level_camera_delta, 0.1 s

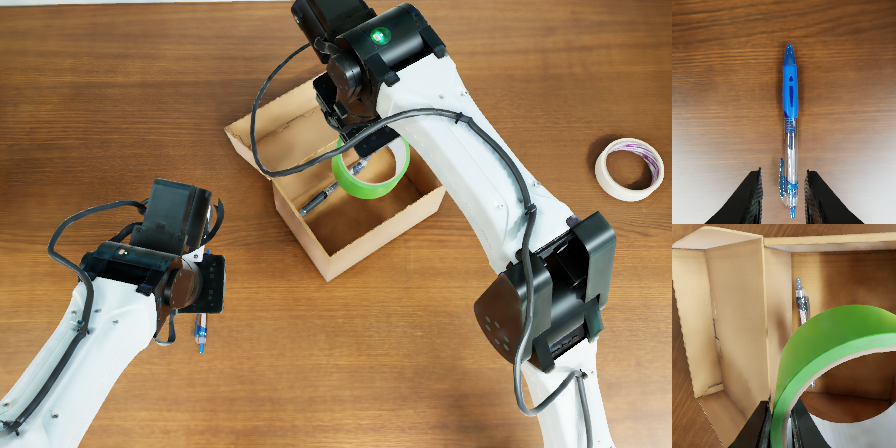R 31 736 408, -5 97 25, 52 24 -82, 10. L -170 827 236, -2 96 26, 100 3 -1, 20. Camera 916, 1 93 36, 100 -1 0

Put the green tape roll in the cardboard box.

R503538505494497494490 L502503490499499497499
